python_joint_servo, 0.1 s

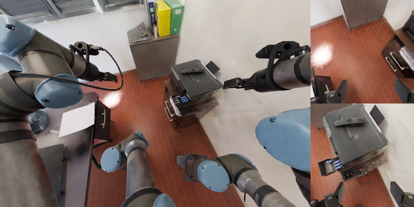R joints -72 -54 -112 -78 83 15, 371 -317 310, 48 1 -88, 1 -100 0, 87. L joints -48 -55 -110 -85 72 41, 378 308 304, 46 -4 -88, -5 -100 2, 88. Camera 75 -6 651, 46 11 -88, 12 -99 -6
right.servo_j([-1.259, -0.934, -1.947, -1.369, 1.455, 0.258])
right.gripper.move(0.087)
left.servo_j([-0.836, -0.958, -1.926, -1.491, 1.258, 0.715])
left.gripper.move(0.088)

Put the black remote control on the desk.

left.servo_j([-1.008, -1.039, -1.905, -1.424, 1.266, 0.706])
